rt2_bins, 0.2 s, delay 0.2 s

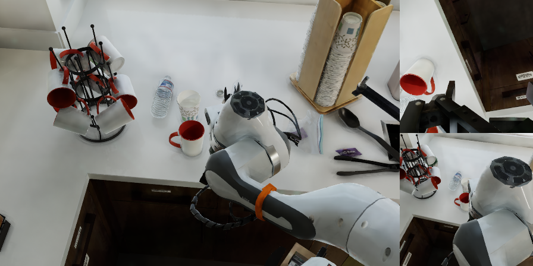R 366 -170 297, 26 -4 -97, -20 97 -10, 88. Camera 19 321 1245, 37 -47 -80, -78 -62 0

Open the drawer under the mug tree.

0 138 137 107 117 127 132 126
